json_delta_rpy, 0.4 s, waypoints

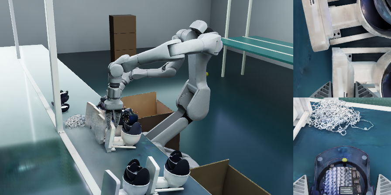R 545 -403 32, 73 37 -58, 45 -89 0, 99. L 621 172 137, 10 1 -99, -99 4 -10, 30. Camera 974 1677 875, -33 -88 -34, -94 35 0

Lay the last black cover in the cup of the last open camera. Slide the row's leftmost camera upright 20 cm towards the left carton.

{"right": {"position": {"x": 0.5, "y": 1.5, "z": 8.0}, "grip": 0.49}, "left": {"position": {"x": -1.0, "y": 0.3, "z": 0.9}, "grip": 0.00}}
